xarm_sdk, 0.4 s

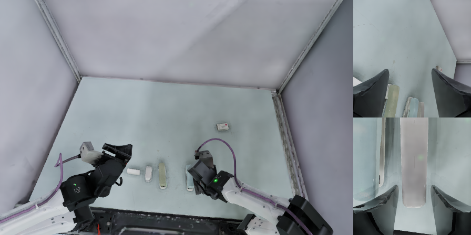R 173 -147 33, 45 6 -89, 24 -97 6, 46. L 231 174 188, 92 5 -39, 36 -52 78, 59. Camera -84 -28 938, 54 2 -84, 7 -100 2
right.set_servo_cartesian([173.3, -147.1, 32.9, 176.2, -26.4, 15.7])
right.set_gripper_position(443)
left.set_servo_cartesian([230.9, 174.0, 188.2, 116.5, -29.5, 79.2])
left.set_gripper_position(575)

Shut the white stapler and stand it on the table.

right.set_servo_cartesian([166.5, -151.4, 49.7, 176.1, -26.1, 16.2])
right.set_gripper_position(445)
left.set_servo_cartesian([231.3, 173.4, 186.1, 116.9, -29.9, 79.1])
left.set_gripper_position(584)
